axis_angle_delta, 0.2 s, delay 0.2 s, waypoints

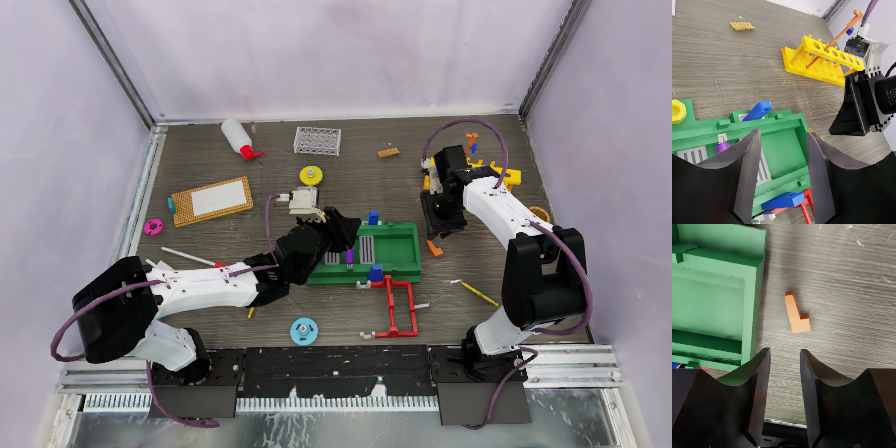R 291 -244 89, 26 10 -96, 17 -98 -6, 25. L 272 -32 192, 87 -47 -18, -32 -79 51, 39. Camera -171 -29 950, 50 2 -87, -1 -100 -3

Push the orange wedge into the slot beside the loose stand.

right position: 0.4 0.0 -1.6; rotation: -0.45 0.67 -0.59 8.3; gripper: 2.5
left position: -1.4 0.4 4.4; rotation: -0.76 -0.58 -0.30 18.2; gripper: 3.8
